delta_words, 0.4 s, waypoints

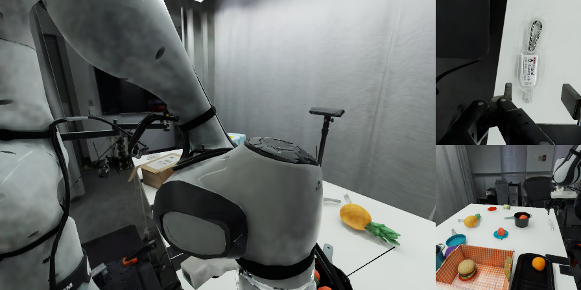R 62 392 170, 1 100 0, 77 -1 64, 60. Camera 486, -1 26 97, 100 3 0

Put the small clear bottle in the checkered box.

R left 1 down 49 away 1 tipnear 1 cw 2 open 1
